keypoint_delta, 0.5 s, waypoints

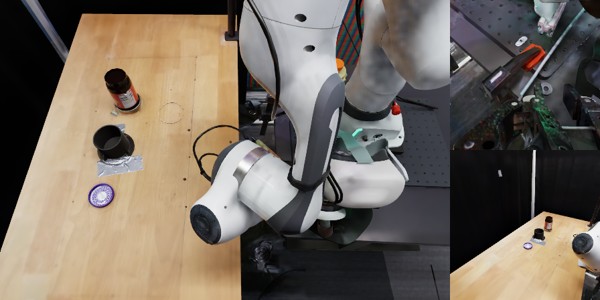R 159 701 267, 56 68 47, 64 0 -77, 30. Camera 745, 0 89 46, 100 0 0

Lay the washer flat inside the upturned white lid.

R525550519496502502501502494
